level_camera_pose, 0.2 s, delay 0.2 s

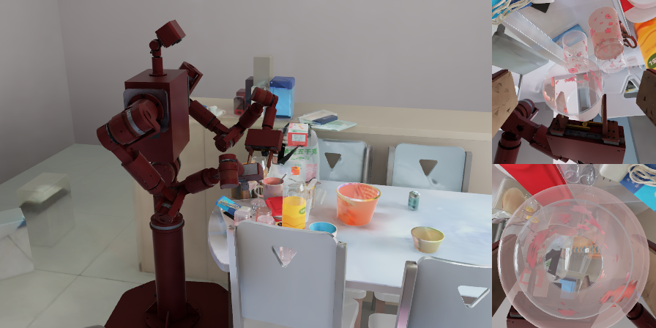R 12 699 1733, 25 58 77, -97 19 17, 61. L 50 674 1852, -22 74 -64, 92 -5 -39, 74. Camera 897, 0 34 94, 100 0 0
R503675683525558577403519517061 L513669713478574436592495461074

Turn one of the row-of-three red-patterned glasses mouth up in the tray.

R502675682528556578406501534020 L511672709476570433594500465074
